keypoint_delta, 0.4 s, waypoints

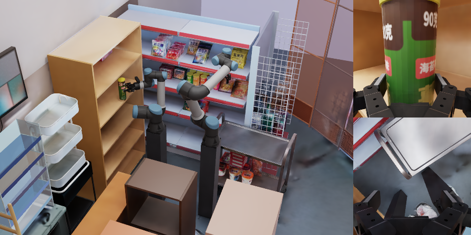R 412 1969 3263, 0 100 1, 47 1 -88, 85. L -501 2198 3496, -93 0 -36, -36 0 93, 64. Camera 2003, 0 59 81, 100 0 0

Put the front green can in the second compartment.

L468499512503500491496501510
